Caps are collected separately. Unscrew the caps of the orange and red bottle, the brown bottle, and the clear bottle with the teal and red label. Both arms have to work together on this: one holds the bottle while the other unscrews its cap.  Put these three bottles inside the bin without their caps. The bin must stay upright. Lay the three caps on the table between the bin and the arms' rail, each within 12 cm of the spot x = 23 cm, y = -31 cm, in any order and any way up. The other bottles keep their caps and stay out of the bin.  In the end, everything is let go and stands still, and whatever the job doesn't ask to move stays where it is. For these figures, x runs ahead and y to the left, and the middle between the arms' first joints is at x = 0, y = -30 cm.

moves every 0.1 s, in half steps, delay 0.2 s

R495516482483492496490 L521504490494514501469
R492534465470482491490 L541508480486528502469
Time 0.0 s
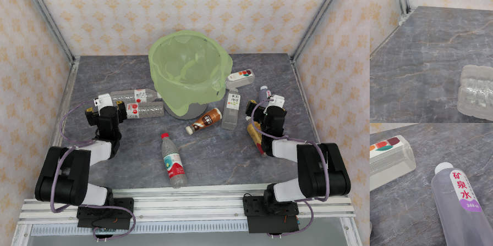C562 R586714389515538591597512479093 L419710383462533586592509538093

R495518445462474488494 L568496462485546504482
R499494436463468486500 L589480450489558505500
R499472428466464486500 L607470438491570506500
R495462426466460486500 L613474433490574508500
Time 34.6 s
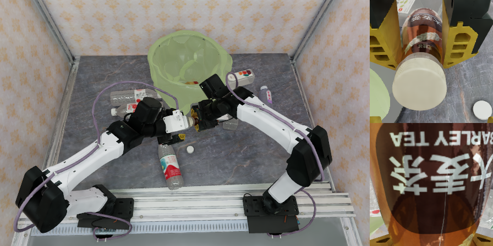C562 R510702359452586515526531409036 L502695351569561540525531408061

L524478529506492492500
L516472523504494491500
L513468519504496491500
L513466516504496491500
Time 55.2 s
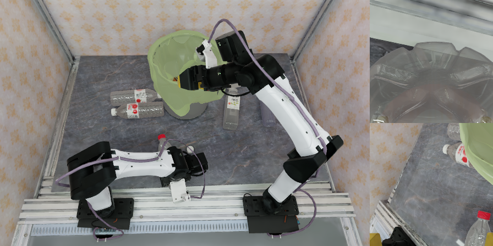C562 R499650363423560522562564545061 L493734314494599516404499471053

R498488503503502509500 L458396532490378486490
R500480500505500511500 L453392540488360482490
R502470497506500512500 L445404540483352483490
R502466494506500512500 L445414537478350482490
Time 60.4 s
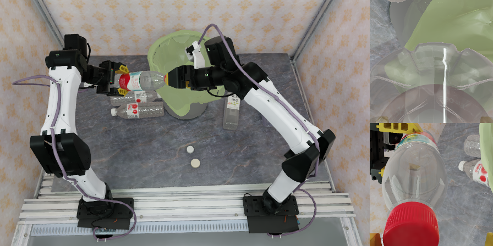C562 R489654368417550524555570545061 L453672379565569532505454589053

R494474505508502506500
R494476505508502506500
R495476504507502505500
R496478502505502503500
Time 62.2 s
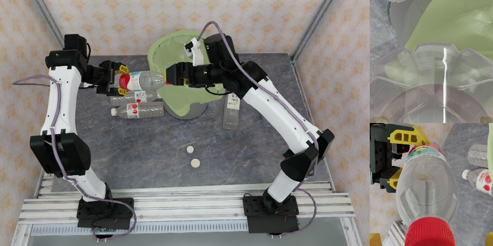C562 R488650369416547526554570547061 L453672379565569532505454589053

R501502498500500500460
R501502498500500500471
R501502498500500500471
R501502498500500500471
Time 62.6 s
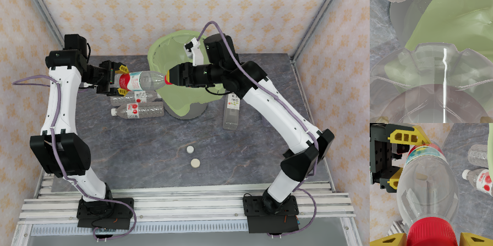C562 R488650369416547526554570547030 L453672379565569532505455589053

R501502498530484489490
R501502498558468480490
R501502498595450469490
R501502498621436460490
R501502498637426454490
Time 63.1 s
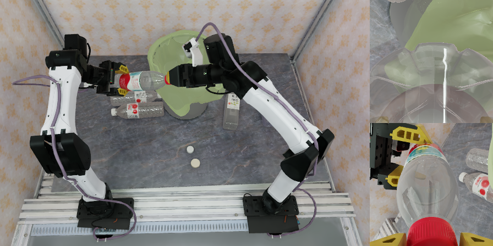C562 R488650369416547526552557563030 L453672379565569532505455589053

R501502498645422453490
R504502498649420450490
R506500499649420450490
R507500497651420452490
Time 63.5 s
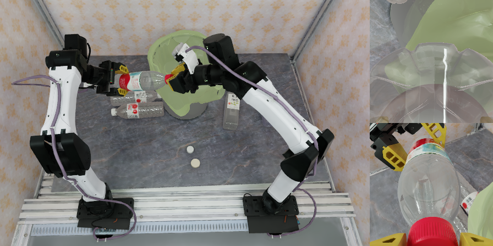C562 R487650369416548526528496596030 L453672379565569532504455589053

R508498499651420452490
R511496498645422453490
R512494496641426455490 L503496500
R516492494616438464490 L508496499
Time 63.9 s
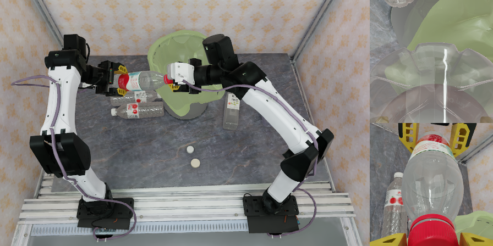C562 R487651369417548527485433573030 L451673379563570532504455589053

R521488490594450470490 L509496497
R527482489561466482490 L508496499
R532478486537480489490 L508496499
R531480487519488494490 L507496497
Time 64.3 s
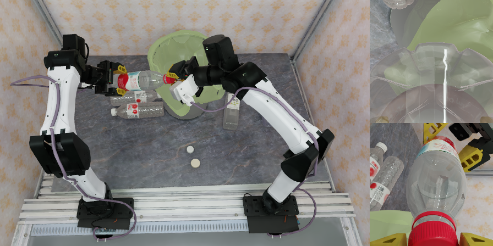C562 R488651368417548527458413527030 L451672379564570533503455589053

R530484489511494495490 L504500498
R526488491507496497490
R525488493
R523488494
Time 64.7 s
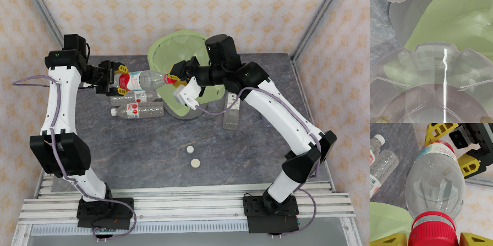C562 R488650367416548527455412518030 L453672379565569532504455589053

R523488494
R521488495
R515492496
R502500490 L496502502
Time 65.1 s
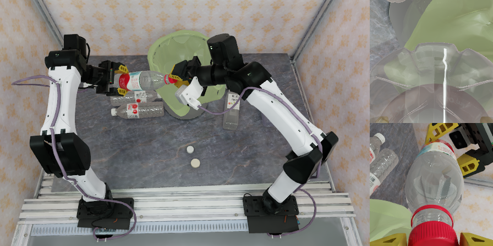C562 R491648368416547528456412517030 L453672379566569532506454588053

R498504489 L494502501
R496504492 L496502502
R495502494 L496502502
R495500494 L496500502
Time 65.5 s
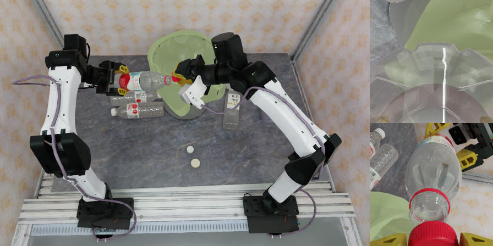C562 R492648368417548528455412517030 L453672379566569532506453588053

R497500498 L494502501
L496500502
hold
hold
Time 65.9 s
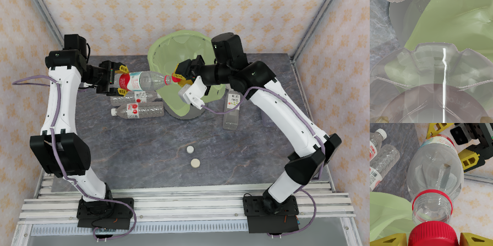C562 R492648367417548528455412517030 L453672379566569532505454589053

R514522483495504489490 L492484529509496501490
R530546467490508476490 L487466557519492504490
R537582448483510461490 L499434599540494513490
R539606437479514449490 L511416635557498520490
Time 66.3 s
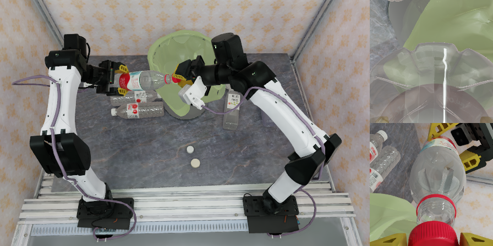C562 R493650366418551527453414519030 L453669380565568534504452588053

R531636441476516440490 L538410656571504530490
R524658451474518433490 L560410659580510536490
R520676460472520429490 L579416655588514545490
R515690471469524425490 L585420657595516552490
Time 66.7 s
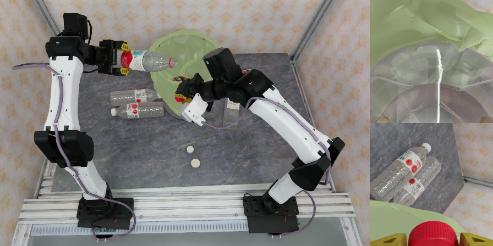C562 R496664353432570521435429526030 L459655398560562551512430570053

R508706474468524424490 L590452643597522568490
R507706473469522425490 L591476632596526582490
R512678476475522434490 L580514602582526589490
R517648480481520443490 L569534582569524590490
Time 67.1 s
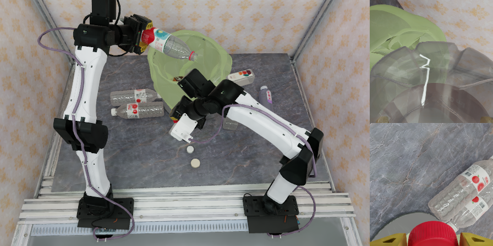C562 R494690347459590512418458537030 L476647415555553565541415535053

R520626485486520451490 L564554559556526588490
R520618485489518453490 L564562545550528586490
R519616484489516456490 L565574533542532580490
R520616482489514456490 L567586527534536577490
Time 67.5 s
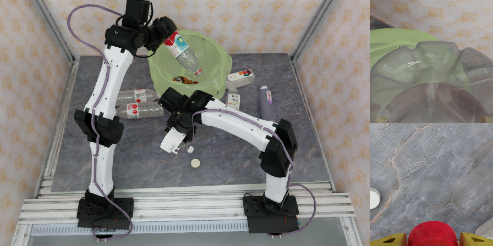C562 R492708344478597506413477544030 L490655420546557568574433505053

R519608487492512463490 L560608530528540575490
R517602490494510467490 L556626532523544575490
R516596494497508473490 L548638526519548574490
R514596498499506477490 L546644522516552572490
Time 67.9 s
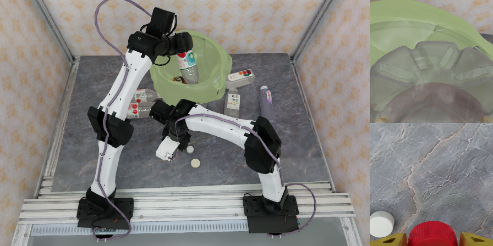C562 R491721341491600501413491548030 L501667418541565564590462481053

R518592498501506481490 L541646519513550565490
R520588499500506483490 L536646518509546557490
R521572498501506484490 L526618518506534543490
R520560499501504484490 L520586521508524530490
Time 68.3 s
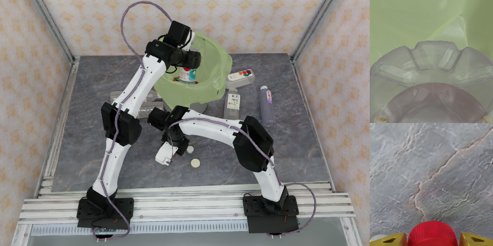C562 R492731340495600499413497549030 L508686417536575555590489457053

R519548501501504484490 L511554522509514519490
R519542501501504484490 L507530522511508512490
R520540499501504484490 L506524523510506510490
R520536499501504484490 L506524523510504507490
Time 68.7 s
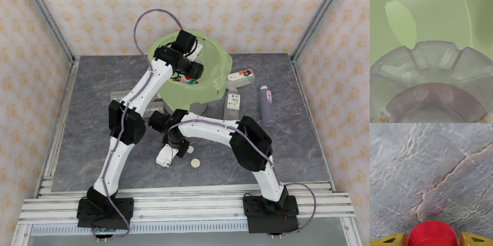C562 R492734340496600499413497549030 L510694417534579552586496449053

R520536499501504484490 L506522523508502506490
R521536498501504484490 L506522523508502506490
R518532498500504486490 L508514523509500504490
R514520498500502490490 L509512519508500503490
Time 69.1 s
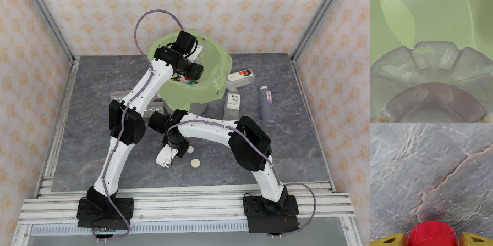C562 R493736340498600499413499549030 L510695418533579552585499448053

R508506499 L506506512
R506500499 L503500507
R505498496 L498500506
R505498496 L497502505
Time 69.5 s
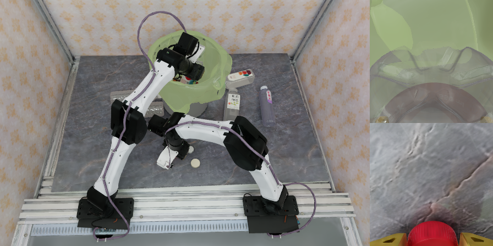C562 R494739340502600500414502550030 L511697419532578554585501447053

R505498496 L496502502
R505498496
R505498496
R505498496
R504498498
R502498497
hold
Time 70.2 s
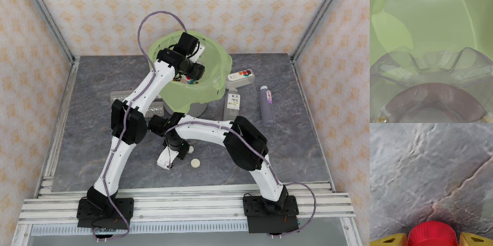C562 R495739340502600500414502550030 L511697420532577555585502447053

hold
hold
R500498500499500502533 L498500499498500499522
R498498499500500503533 L500500497498500499522
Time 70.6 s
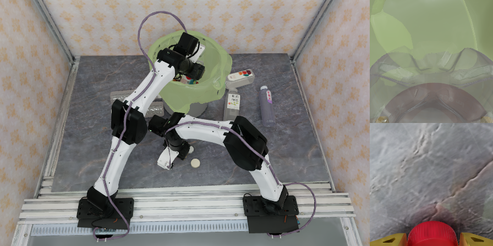C562 R495739340503600500414503550030 L511697420532577555585502447053

R498498499500500503528 L500500497498500499519
R496496502 L501498496
R496494502 L500498497
R496494502 L501498496
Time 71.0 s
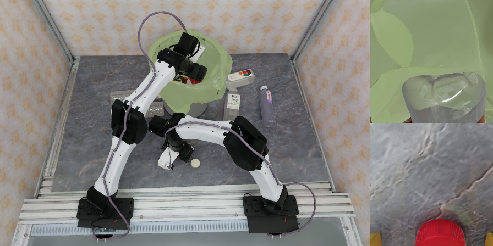C562 R495739339504600499414504550061 L511697420532577554585502447073

R496494502 L501498496
R501482498498500499500 L499492492
R509470494498500496500 L494486488
R512444494 L489472480496500499500
R510418492496500495500 L485454472
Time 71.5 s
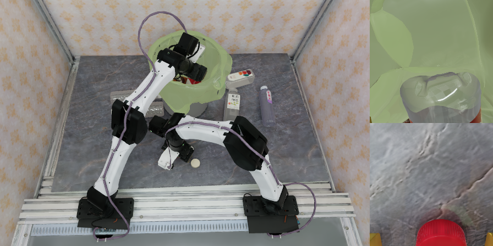C562 R496739339504600499414504550061 L511697420532578554585502447073

R496400502500500503500 L476416464499500494500
R484394509504500508500 L468386458502500490500
R489418505503500507500 L458360449505500489500
R493440503 L452334442509500487500
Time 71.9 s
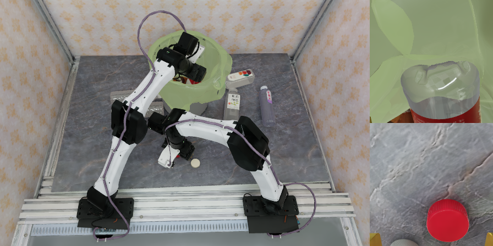C562 R496730339505600499414505550061 L510696417531580552585502447073

R497460500 L446336428508500489500
R497468500 L443356411502500494500
R497474500 L441378396497502498500
R494476501 L439396389493502503500
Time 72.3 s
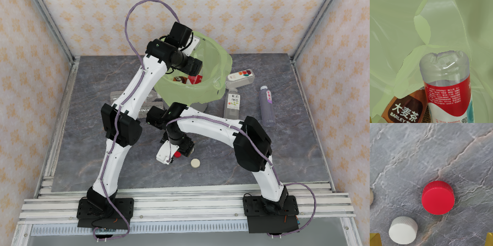C562 R495724339504600499414504550061 L503676411533576556586501448073

R493478503502500504500 L449414406494504501500
R492478504 L458426420498504499500
R491478503 L473444444
R491478503 L481458460
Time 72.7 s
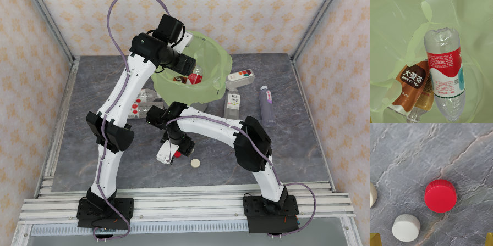C562 R496724339505600499414505550061 L497665399531578554586501448073

R492480504 L486472471
R494484501 L490480476
R498490499 L492478477
R500494500 L492478477
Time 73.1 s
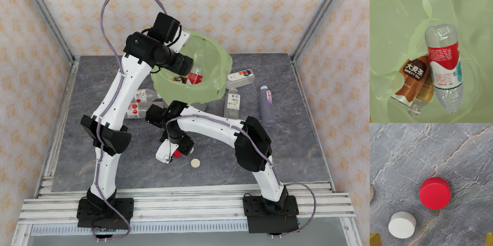C562 R495722340503600499414503550061 L495662397532577555586501448073

R498496499 L492478480
L493478485
L494486491
hold
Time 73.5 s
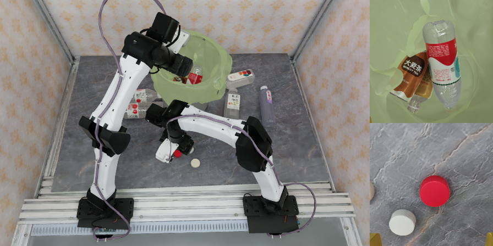C562 R495721340503600500414503550061 L495659394533577554585501447073

L500508503
L502510504
L502508504
L502508504
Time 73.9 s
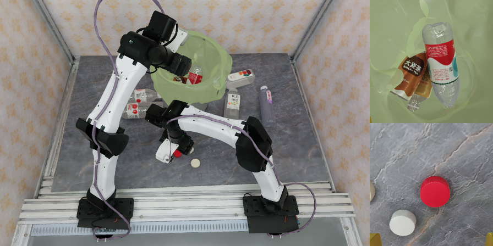C562 R495721340503600500414502550061 L494658394534577554585500447073

L502508504
L502508504
L502506504
L502504504
L502504504
L502504504
L502504504
L502504504
L502504504
L502504504
L502504504
L502504504
L502502504
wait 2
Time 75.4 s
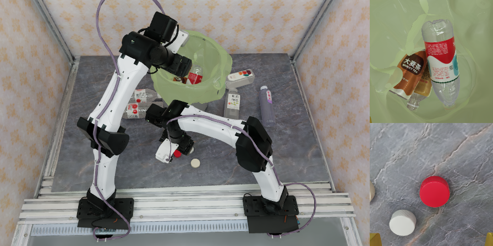C562 R495721340503600500414502550061 L494660394533578553585500447073

done
